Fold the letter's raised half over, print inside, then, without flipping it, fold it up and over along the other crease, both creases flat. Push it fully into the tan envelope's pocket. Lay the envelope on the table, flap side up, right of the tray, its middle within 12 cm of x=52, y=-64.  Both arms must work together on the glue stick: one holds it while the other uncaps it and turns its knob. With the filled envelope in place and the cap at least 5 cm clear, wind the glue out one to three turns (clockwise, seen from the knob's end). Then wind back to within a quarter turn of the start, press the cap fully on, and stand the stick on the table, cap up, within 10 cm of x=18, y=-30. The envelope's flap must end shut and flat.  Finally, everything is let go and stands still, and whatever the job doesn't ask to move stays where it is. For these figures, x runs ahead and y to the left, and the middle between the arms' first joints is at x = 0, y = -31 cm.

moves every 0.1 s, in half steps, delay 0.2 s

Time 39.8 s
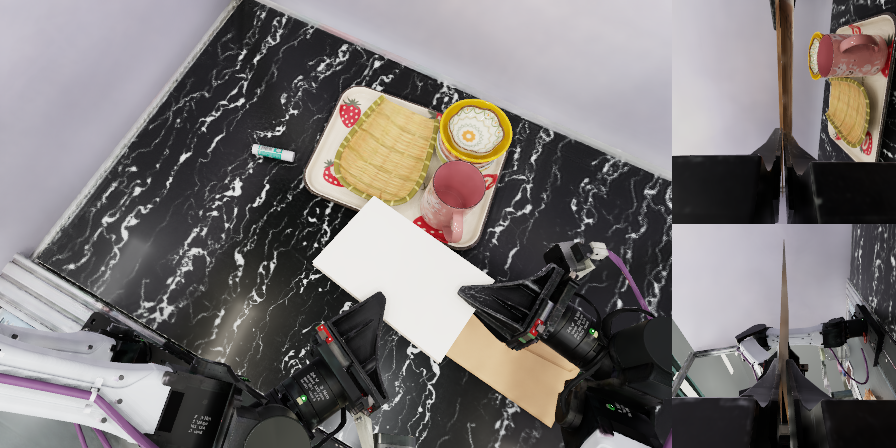C572 R545629275422504563492598484003 L521625270581517556492598482009

L499504498
L500504500
L498504501
L498504501
L479502495
L460500492
L441500490
R505502502 L429500490
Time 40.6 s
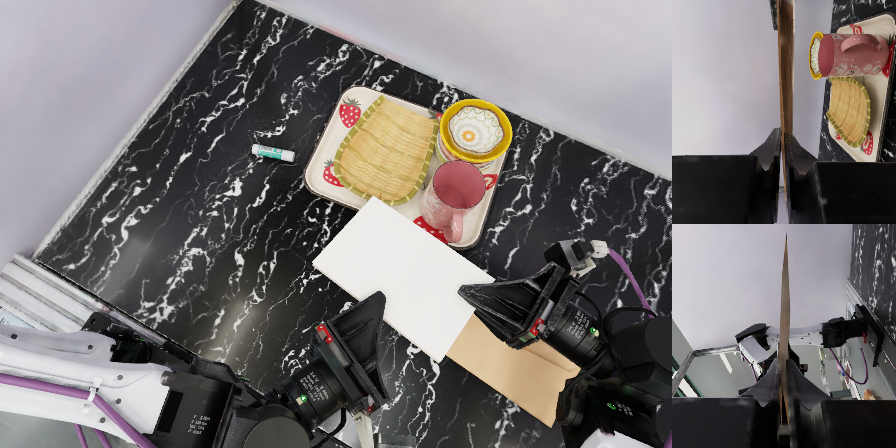C572 R544629275421504562492598484003 L521625269582517555491598483003

R514504504 L424500497501492502500
R518504509502508499498 L419500504502488504500
R518504509501510497498 L434502512502484504500
R515504508503508496500 L453504518504484503500
R493504499504498495500 L476498515464480474500
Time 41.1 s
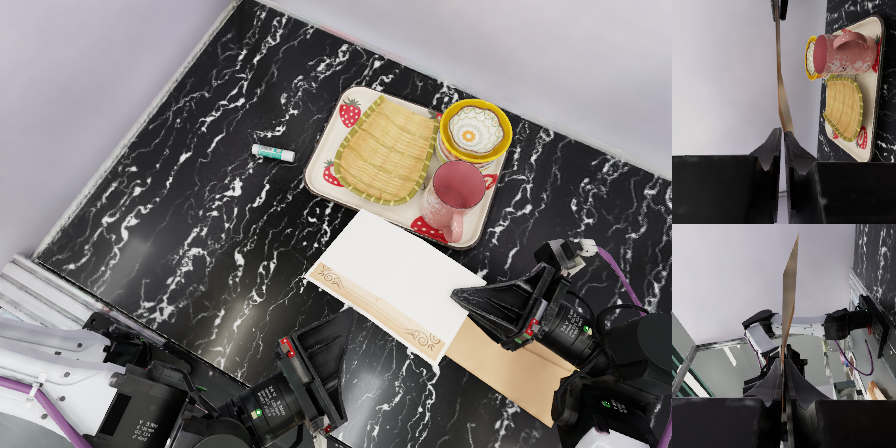C572 R545628275422504562490598481001 L510625265584519551488598483003

R481504494505492497500 L488496511426476446500
R482502491505492497500 L491490509394470423500
R487502493505492497500 L494478505375466405500
R493504495505496497500 L499468507365464397500
R495502496 L505464504360464393500
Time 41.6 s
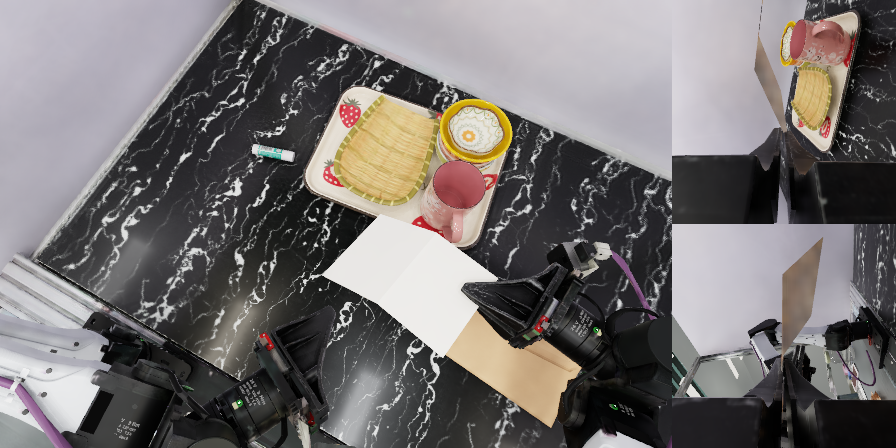C572 R545629276423504564490598482001 L506629266581522554510586450003

R498502496 L507468501360468393500
R498504496 L510468497360468393500
R498504496 L512470493360470393500
R498506496 L511474494361470395500
R498506496 L511480494362472396500
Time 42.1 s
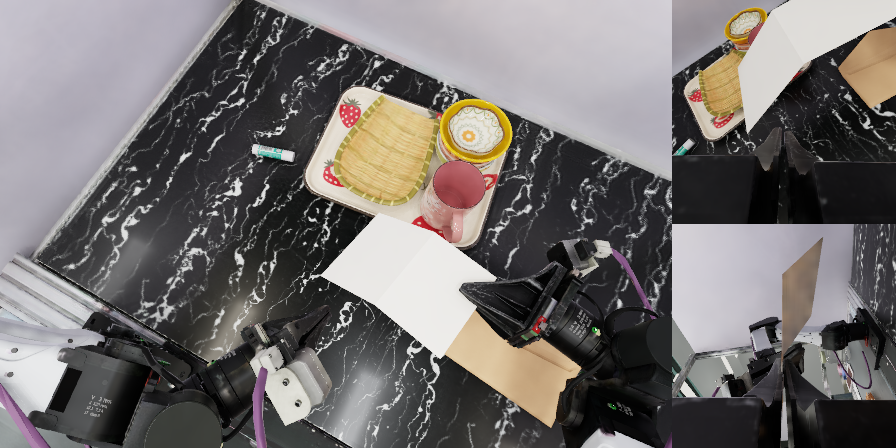C572 R545628276423504564492599485001 L505627268581519556557499418003

R498506496 L509488495361472399500
R498506496 L509486495361472399500
R498506496 L512482496362472396500
R499504498 L510476497362472396500
L509470500363470394500
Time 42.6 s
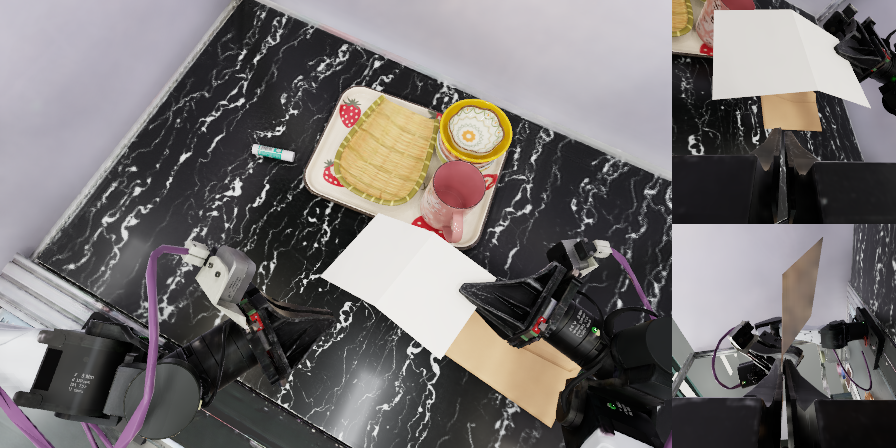C572 R545629275423504563492598484001 L505629267581520556549424457003

R492500502497504499500 L499484507394490415500
R485500501497510499500 L485502515431512437500
R477500503497516499500 L477518521462530457500
R476494506499520498500 L479516511479544464500
R481484510503524496500 L496504505489554467500
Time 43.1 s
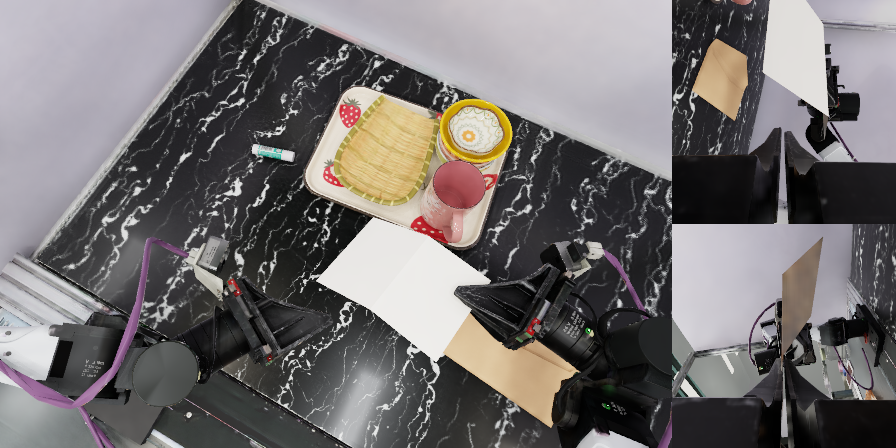C572 R542631274422505563491598482001 L501638271583523551518403514003

R483478516503528496500 L505498504498562470500
R486480516501530497500 L520484512503566471500
R486482516501530497500 L529470516508572469500
R495484516500524500500 L528452497515560469500
R498488517498524501500 L528436492522558464500
